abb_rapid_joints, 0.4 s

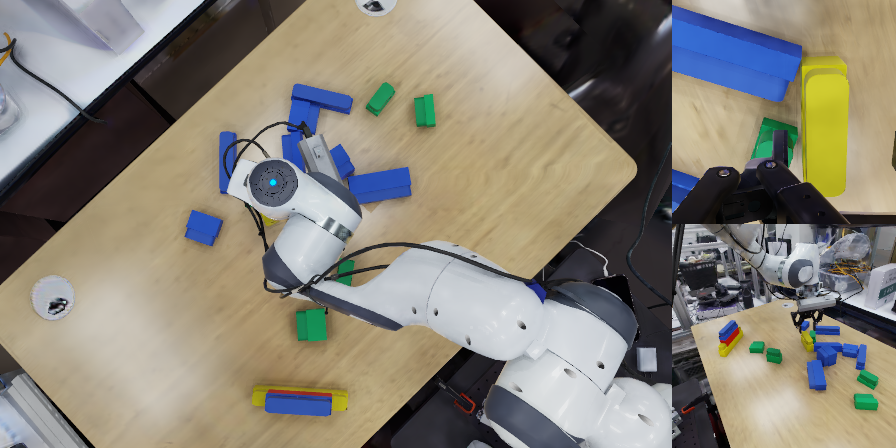R joints -2 33 11 -97 -8 132 -55, 672 93 102, 1 0 -100, -92 39 -1, 60. Camera 520 119 1339, 5 -5 -100, -71 -70 0
MoveAbsJ [-2.0,33.3,11.5,-97.5,-7.8,131.8,-55.2], vmax, fine, tool0;
g_MoveTo 60.2;

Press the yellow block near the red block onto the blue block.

MoveAbsJ [-2.0,34.7,11.5,-95.3,-7.9,130.1,-56.5], vmax, fine, tool0;
g_MoveTo 59.6;
